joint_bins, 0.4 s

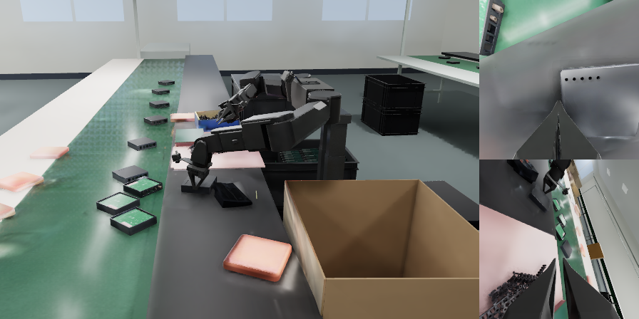R joints -79 63 91 -131 -23 3 23, 376 -107 162, 60 72 -34, 57 -9 81, 11. L joints 89 -55 -104 95 92 20 -62, 489 305 31, 22 -5 -97, -34 -94 -3, 0. Camera 475 1723 650, -10 -93 -34, -99 10 0

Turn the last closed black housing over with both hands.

128 128 128 128 128 128 128 26 128 132 129 137 131 147 128 0
